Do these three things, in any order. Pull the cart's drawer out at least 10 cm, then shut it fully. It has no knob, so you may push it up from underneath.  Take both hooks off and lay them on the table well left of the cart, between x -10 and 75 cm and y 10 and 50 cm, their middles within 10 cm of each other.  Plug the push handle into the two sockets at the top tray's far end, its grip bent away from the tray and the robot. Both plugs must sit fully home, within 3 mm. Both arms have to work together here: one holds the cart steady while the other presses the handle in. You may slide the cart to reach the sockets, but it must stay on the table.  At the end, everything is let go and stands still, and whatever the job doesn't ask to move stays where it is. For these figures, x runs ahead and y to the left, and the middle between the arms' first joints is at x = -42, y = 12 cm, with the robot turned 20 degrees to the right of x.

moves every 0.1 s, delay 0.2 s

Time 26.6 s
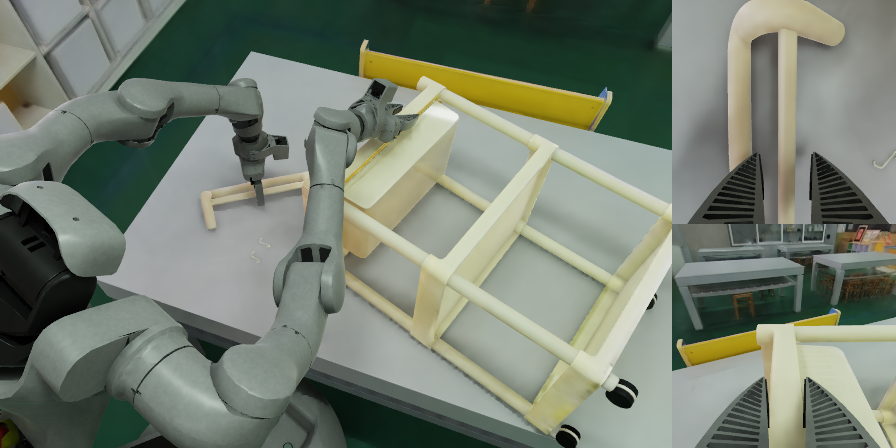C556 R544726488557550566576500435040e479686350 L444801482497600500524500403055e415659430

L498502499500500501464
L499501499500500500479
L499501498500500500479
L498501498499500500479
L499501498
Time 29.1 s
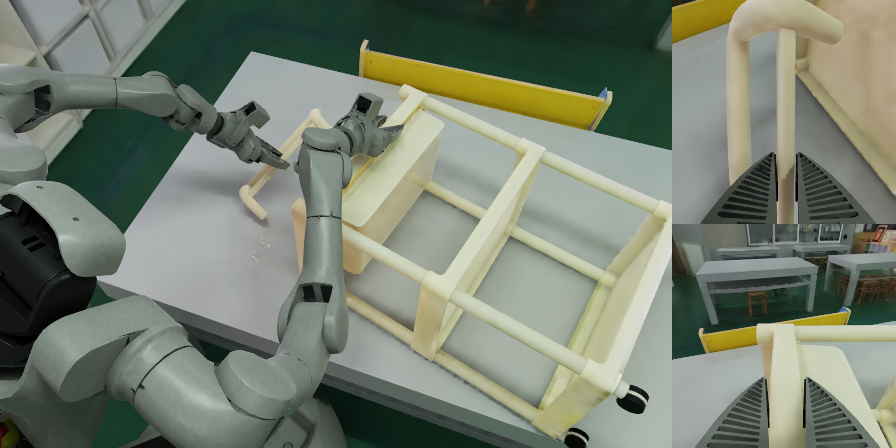C556 R533726477550550571582500443040e480700338 L466768486560577524543494410021e359650432

R477502476500494500490e485517479 L516490501511495477490
R478502475500494501490 L516495499513496478490
R478502475500494501490 L517498498514496478490
R480502474500495501490 L518503495514497480490
R481502474500495500490 L519507492515497482490
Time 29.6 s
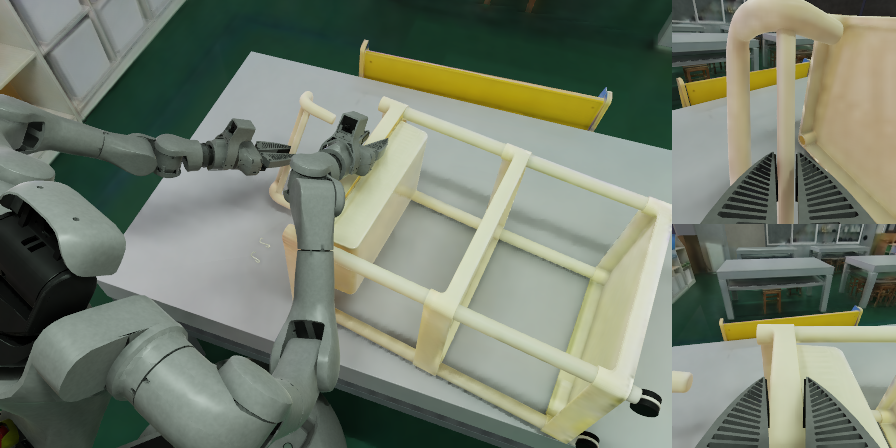C556 R523726465543550576587500451040e477709326 L475762488581541542549494413021e356664427

R482502474500494500490 L518510491512497486490
R482503473500494500490 L517510490508498489490
R482503473499494500490e495510475 L516509492506499492490
R482504472499494501490e496509475 L515509491505499493490
R483504474500495501490 L510505494502499496490e519521483
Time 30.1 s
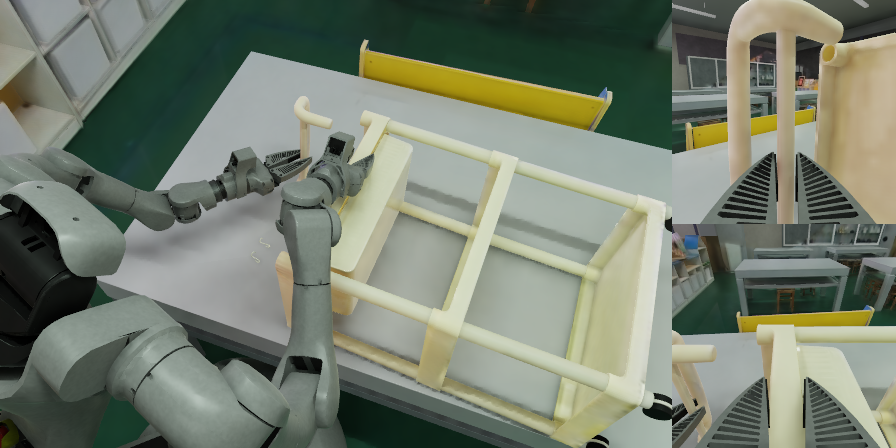C556 R514726453535549579591500459040e477715314 L482764487585509552553500415021e372690419

R484505476500495500490 L505503494
R487505481499496500490 L501504496
R491505485499497501490 L501502496
R494505492e506501491 L501500498
R496505496e506500495 L501500498
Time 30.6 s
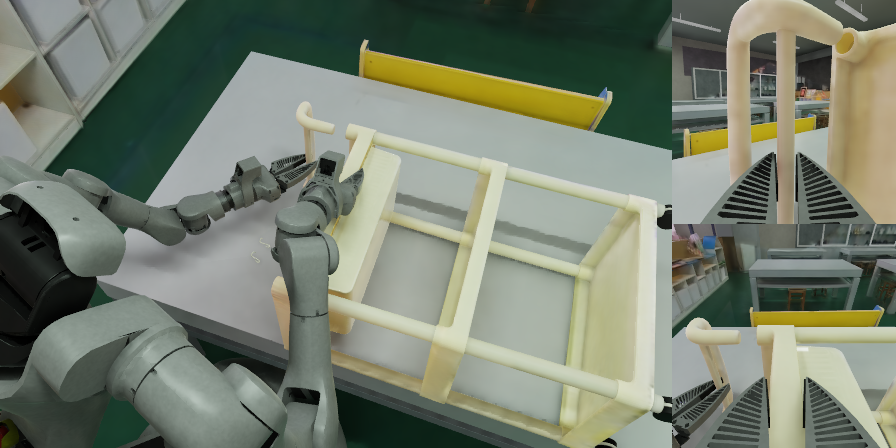C556 R508726442530549582594500466039e476718304 L485766486584504554554500416021e379698414

R497505499
R497505499
R497504499
R497504499
R497505499
R497505499
R497504499 L504500499
R497504499 L508501499501501500490
R497505499 L511500499
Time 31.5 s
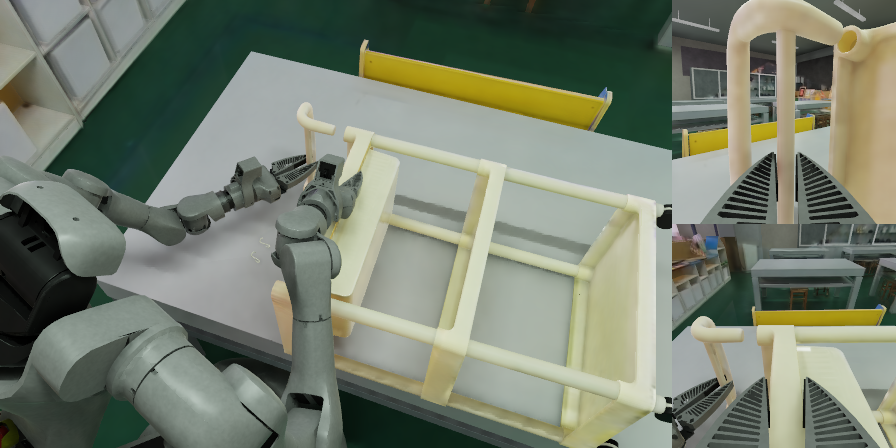C556 R507726441529549582594500467039e478719302 L486766485585504553553500415021e380698414

R497505499 L512498500
R497504499 L511498500
R497504499 L510499500
R497505499 L507499501
R497505499 L503499501
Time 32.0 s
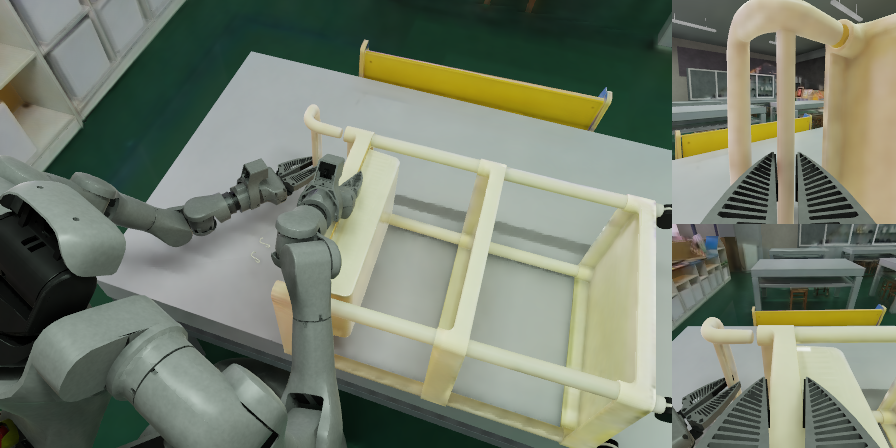C556 R507726441529549582594500467039e478719302 L490767484585504552552500415021e383699413

R497504499
R497504499
R497505499
R497505499
R497504499
R497504499
R497505499
R497505499 L503500499
R497504499 L505500499
R497504499 L505500498
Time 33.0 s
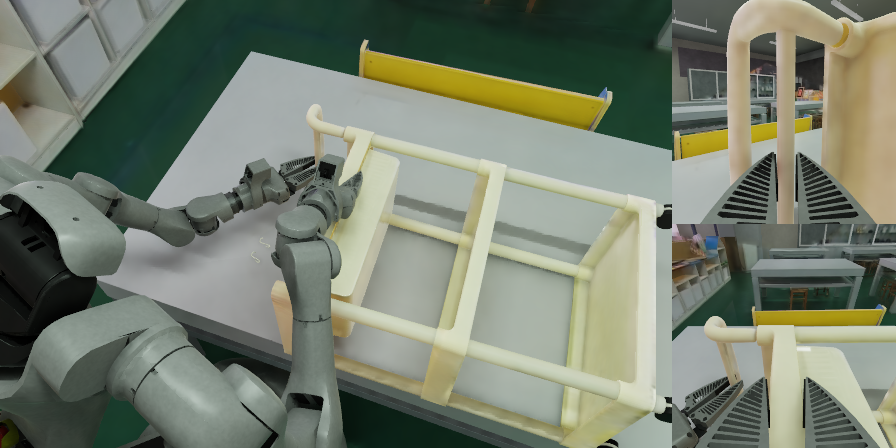C556 R507726441529549582594500467039e478719302 L492766484585503553553501415021e384699413

R497505499 L505500498
R497505499e507500498 L507500497
R497504499e507499498 L509500496
R498504499 L509500497
R498505499 L509500497
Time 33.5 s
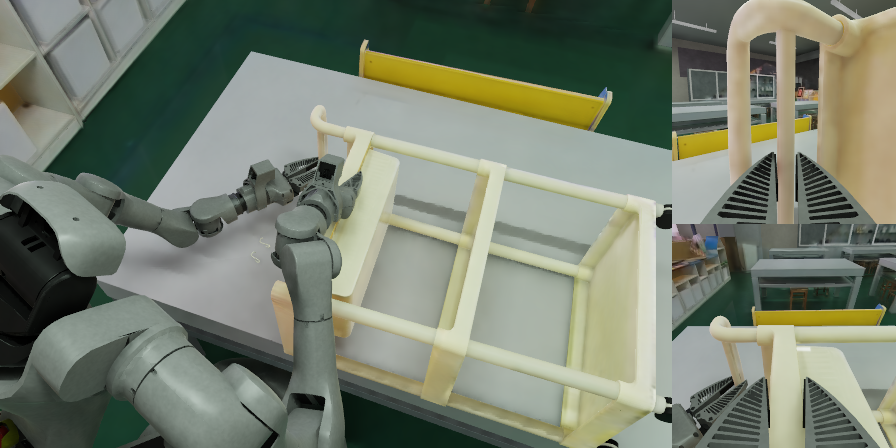C556 R507726441529549582594500467039e479719302 L494766483585503553553501415021e386699413

R496505500499498500490 L509500497
R494504501 L508500497
R495504500 L505500498
R494504500 L505499497
R493504501499498500490 L506499497
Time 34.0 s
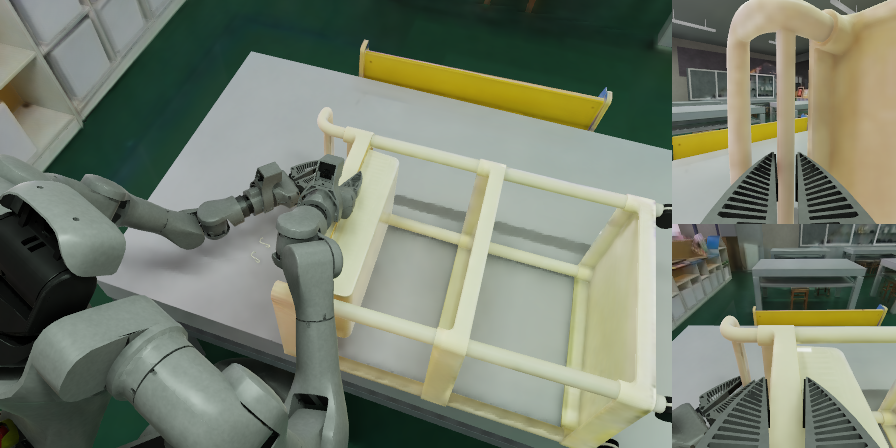C556 R507726441528549582595500467039e480718301 L498767481585504553553501415021e388700412

R492504501499497500490e507499499 L507499496
R492504501499497501490 L506499496
R491504501 L506499495
R490503501 L506499495
R490503501499497501490 L507498495
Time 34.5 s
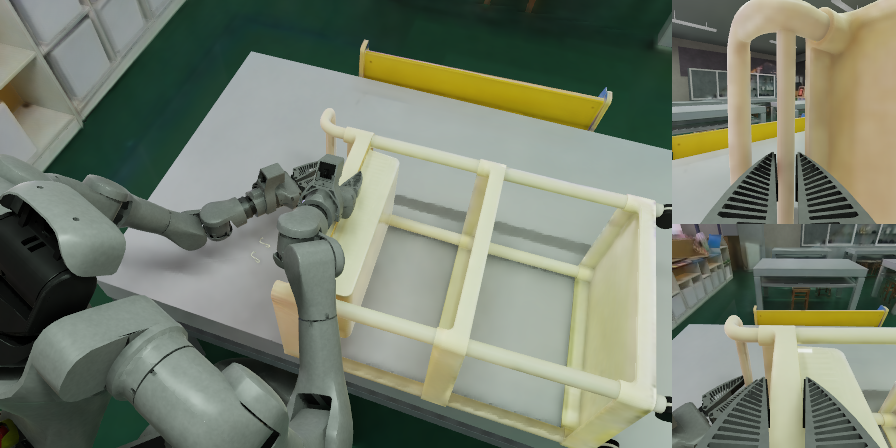C556 R507726441528549582595499468039e482718301 L500767481584504553553501416021e389700412

R489503501499497501490 L507498494
R489503501500497501490 L506498494
R489503501500497501490 L506498495
R489503501500497501490 L506498495
R488503501 L505498494
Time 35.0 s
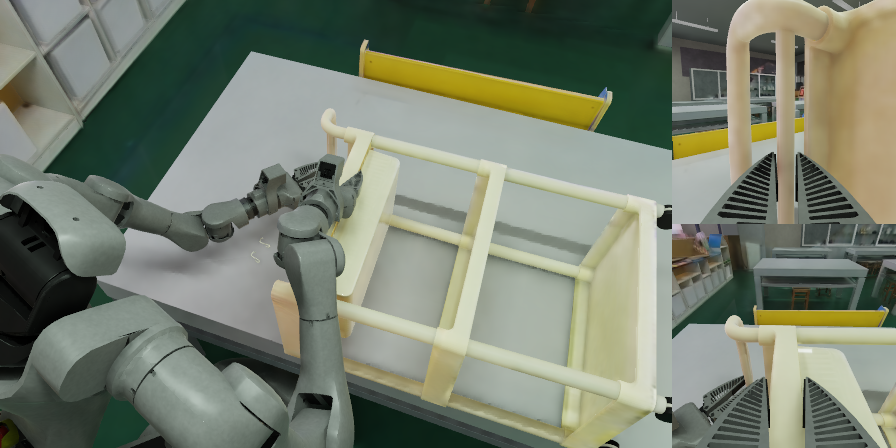C556 R507726441528549582595499469039e482718301 L500767481584504554554501416021e389700412

R488504502499498502490 L505498494
R488504502499498502490 L505498495
R488503501499497501490e502500500 L505498495
R488503501500497501490 L505498494
R488503501500497502490 L505498494
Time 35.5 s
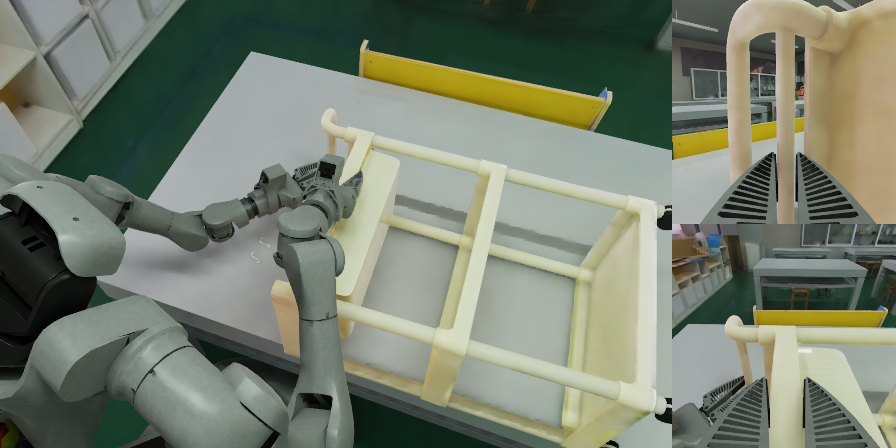C556 R507726441528549582595499468039e483718301 L501767481584504554554501416021e390700412

R488504501499497502490 L505498494
R488504501499497502490 L505498494
R488504501499497502490 L505498494
R488504501 L505498494
R494502500500499501490 L502499497
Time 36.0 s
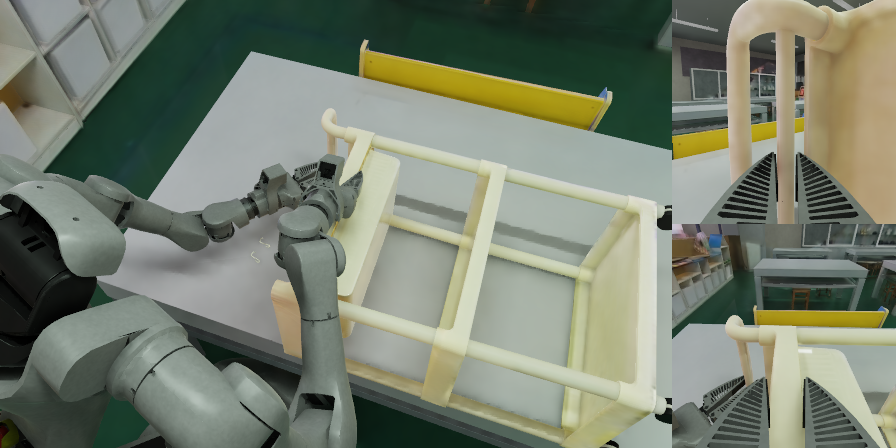C556 R507726441528549582595499469039e484718301 L501767481584504554554501416021e390700412

R500500500500501500490 L500500500500500500490
R500500500500500500527 L500500499500500500522
R499501500500500500527 L500500499500500500522
R498501500500500500525 L500500499500500500520
R498500500500500500505
hold
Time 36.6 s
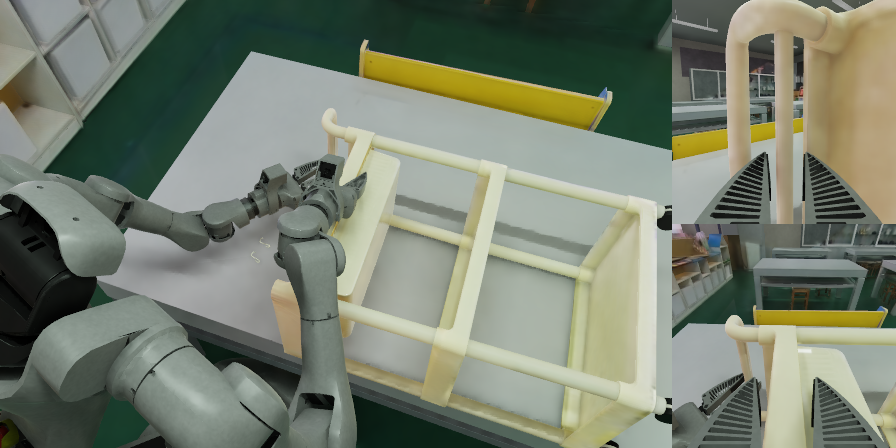C556 R507726441528549582595498469063e483718302 L501767481584504554554501416040e389700412

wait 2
R498489499 L492501494
R498478497 L484500490
R494469484505500499500 L474497488
R489466473508499498500 L468494487
R491477472507500498500 L462490488
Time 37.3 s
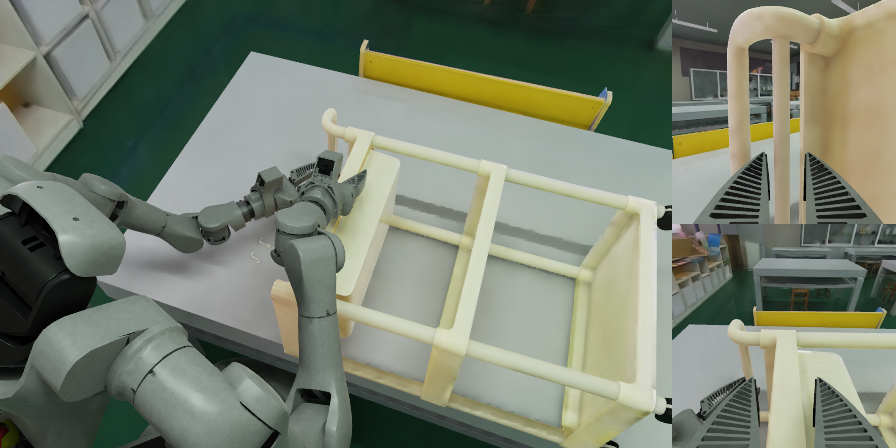C556 R506718439528547584595499469064e481718301 L496766477584504554554501416041e383698413

R494484478505500498500 L458488489
R497493488 L465490493
R499498496 L475493495
Re496501501 L488497497
Re496501501 L495499499e492501497
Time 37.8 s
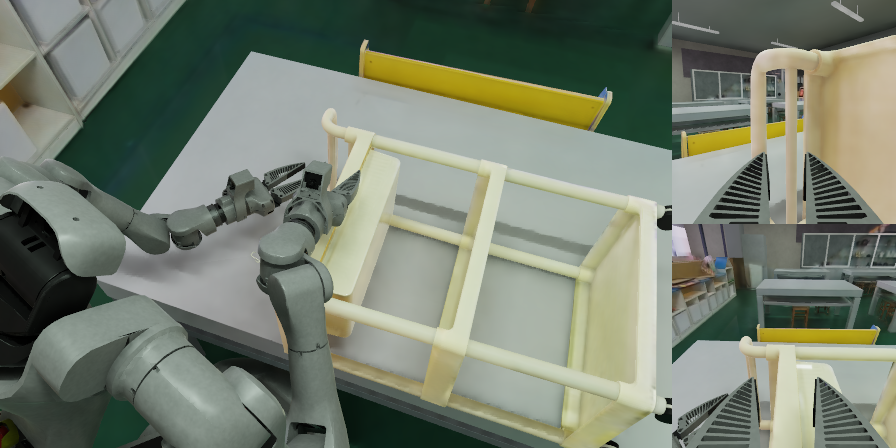C556 R503711430529540587595498469064e481720292 L482762472584504554554501416041e369694416

Le495502497
L498504497
L499503498
L500502498
hold
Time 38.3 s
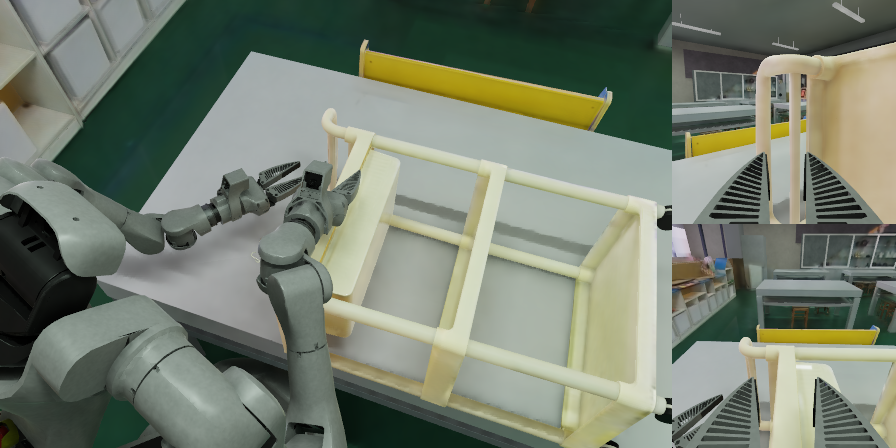C556 R503711430529540587595499469064e480720292 L479761472584504554554501416041e366693416

hold
hold
hold
hold
hold
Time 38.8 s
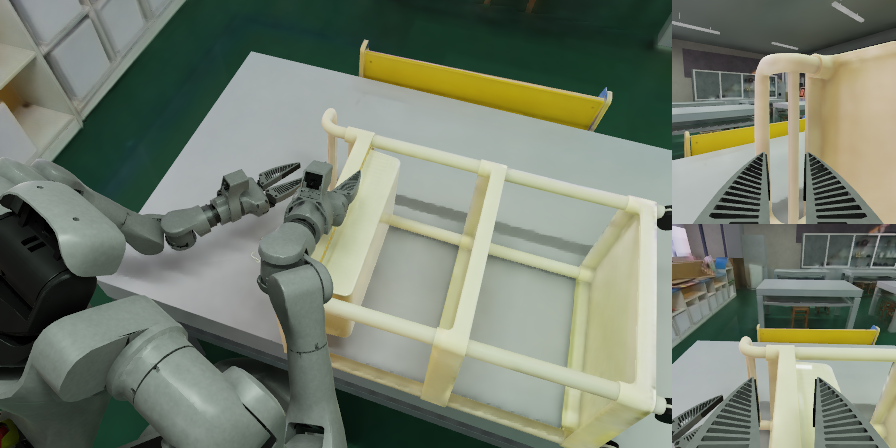C556 R503711430529540587595498469064e480720292 L479761471584504554554501416041e366693415

hold
hold
hold
hold
hold
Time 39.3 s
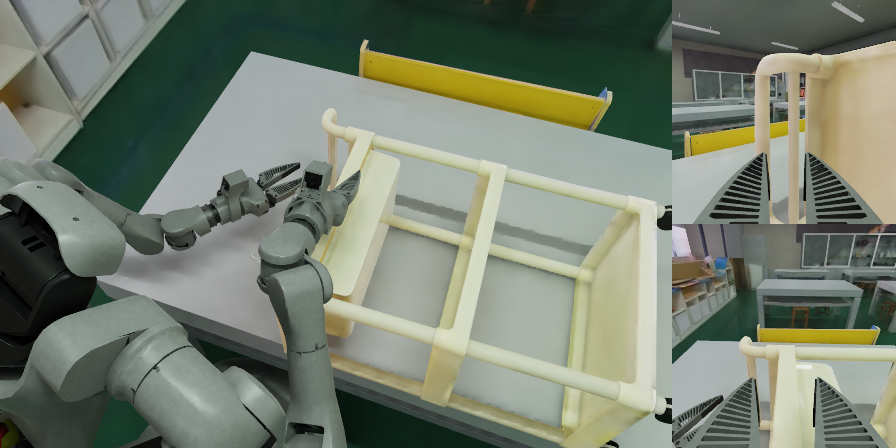C556 R503711430529540587595499469064e480720292 L479761471584504554554501416041e366693415

hold
hold
hold
hold
hold
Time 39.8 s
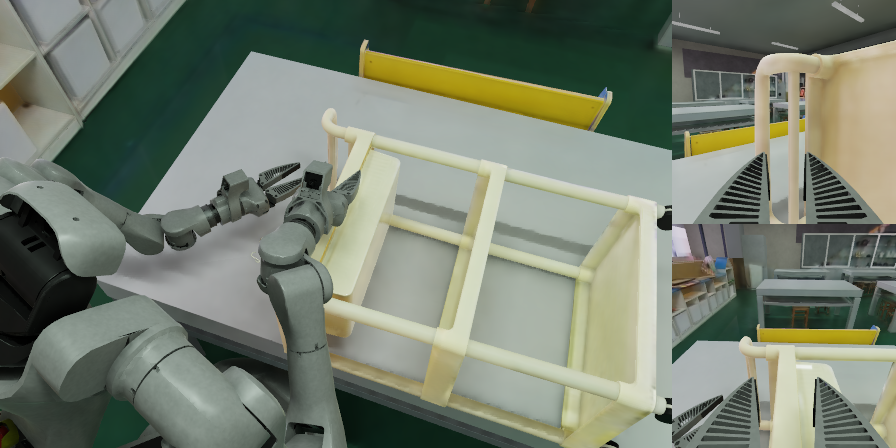C556 R503711430529540587595498469064e480720292 L479761471584504554554501416041e366693415

done
